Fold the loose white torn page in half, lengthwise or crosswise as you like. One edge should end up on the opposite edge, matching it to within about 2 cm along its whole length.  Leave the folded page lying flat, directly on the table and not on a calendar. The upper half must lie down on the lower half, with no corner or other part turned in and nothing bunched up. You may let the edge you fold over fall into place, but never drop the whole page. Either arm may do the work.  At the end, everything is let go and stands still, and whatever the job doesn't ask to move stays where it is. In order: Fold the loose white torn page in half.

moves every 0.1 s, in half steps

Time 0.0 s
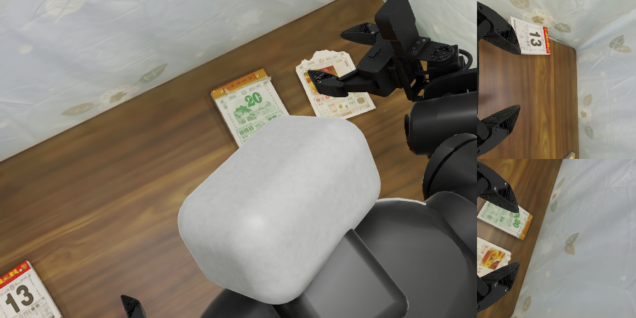C568 R534725392438557554564498577093e591718287 L436761288465558574590501543093e491688169

R516524508496508498475
R531548519491516495475
R539562521489518494480
R522538514493512496491
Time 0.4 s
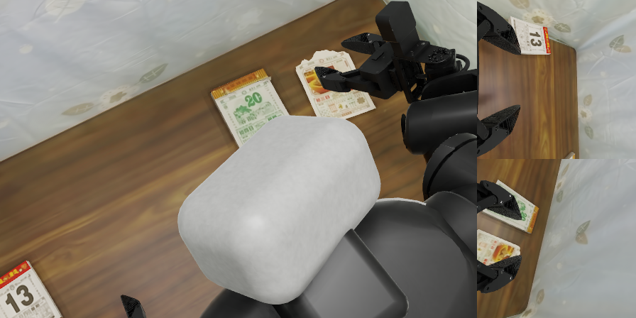C568 R540734395445561556571500570069e590718286 L436761288465558574590501543093e491688169

R525538513493512496486e512496504
R532548521494516494487e512498504
R543562521490518493490
R526542511493510496500
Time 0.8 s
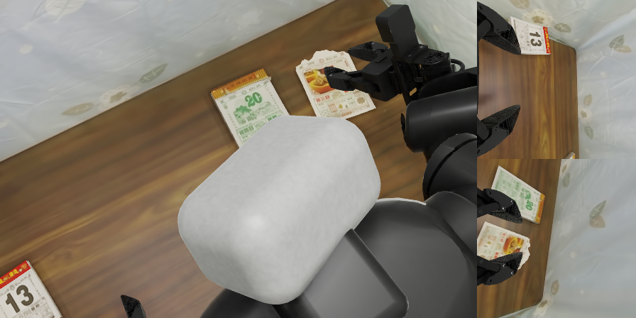C568 R546743398452566558577500563057e591718287 L436761288465558574590501543093e491688169

R525538513493512496486
R534548521491518495487
R536560521489520494490e497502514
R522538514495512497500e508498511
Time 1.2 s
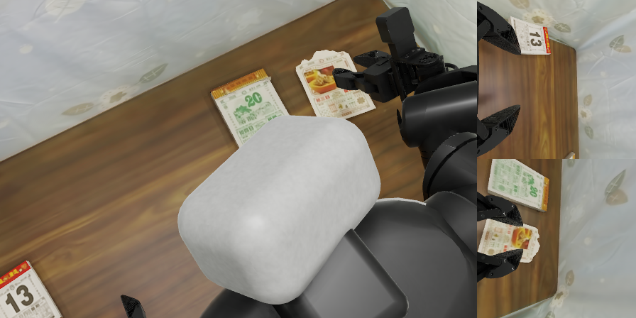C568 R552753402461571559584502554044e589719289 L436761288465558574590501543093e491688169

R526536514495510497486
R537548520492516494487
R538554522489518494490
R521536516495512497500
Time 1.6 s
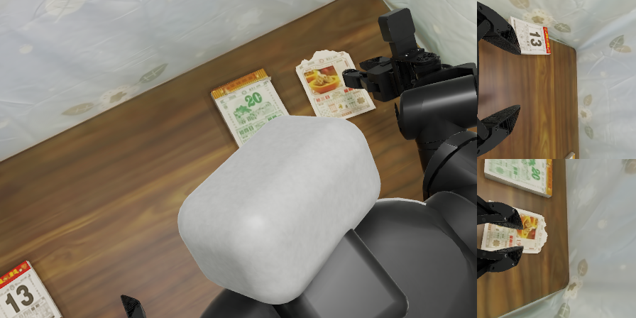C568 R558762405469575558589501545032e587720291 L436761288465558574590501543093e491688169

R518530512495510497500
R520530513495510497500e506500514
R520526513495510497500e510498515
R520520509497506496500
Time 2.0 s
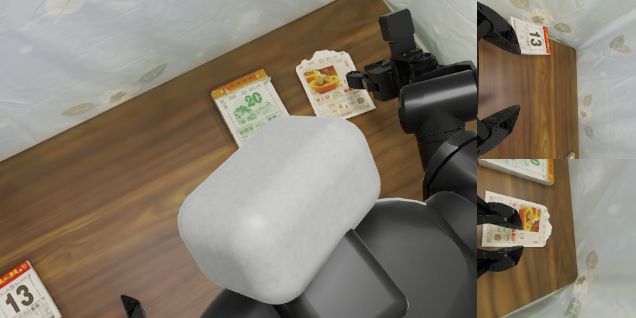C568 R562768407475578557592501539031e587720294 L436761288465558574590501543093e491688169

R513516509498506499500
R511514508
R508512506498504499500
R509510505
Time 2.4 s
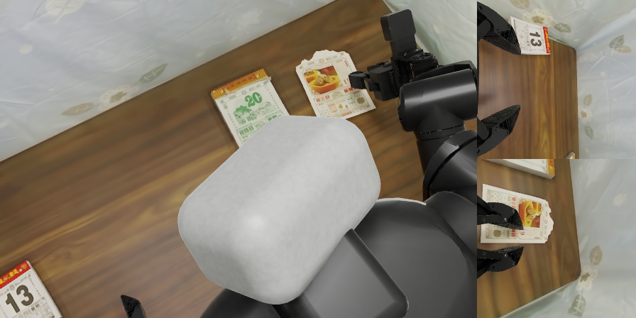C568 R564771408477579557593501537031e587720295 L436761288465558574590501543093e491688169

R507508504498504499500e513496509
R507510504e518496509
R513510505497504496500
R511508501
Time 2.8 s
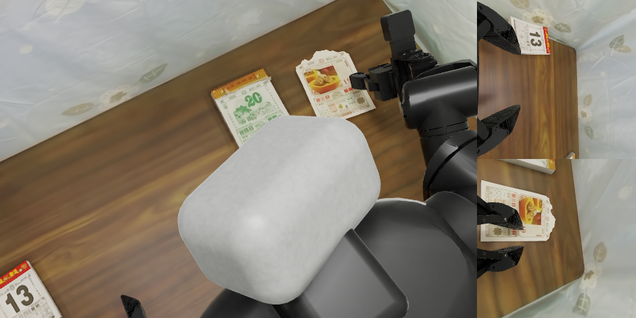C568 R565773409478580556594501534031e588720296 L436761288465558574590501543093e491688169

R503500504
hold
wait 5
R497520510
R497540519
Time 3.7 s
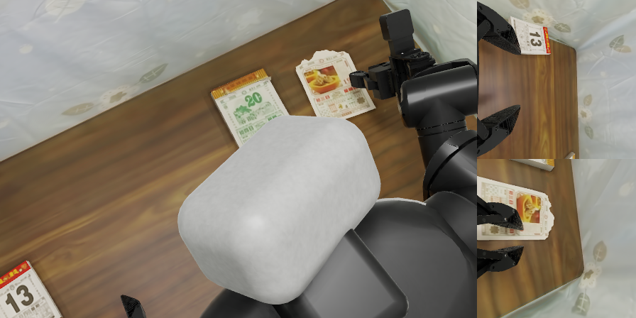C568 R565775411479580557594500534031e588720297 L436761288465558574590501543093e491688169

R498542508
R500534500e514496499
R499522497e520494497
R503516495
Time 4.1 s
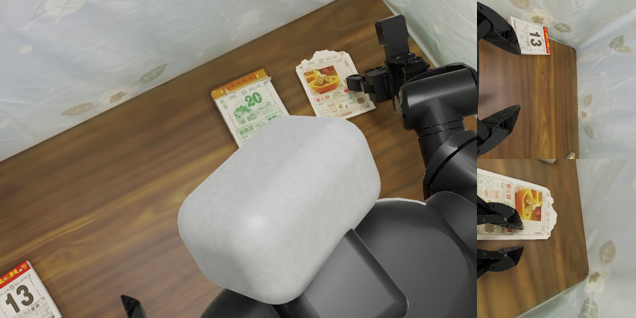C568 R565781412479580557594500534031e589719298 L436761288465558574590501543093e491688169

R500508496500498500470
R499504497500498500470
R500504496500500500479
R500504496499500502493
